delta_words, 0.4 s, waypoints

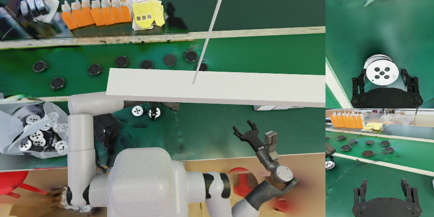R 384 896 247, -38 25 89, 92 1 39, 72. L -45 1084 375, 0 100 0, -11 0 -99, 72. Camera 1111, 0 94 35, 100 0 0

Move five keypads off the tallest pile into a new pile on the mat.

L away 1 tipaway 0 close 16
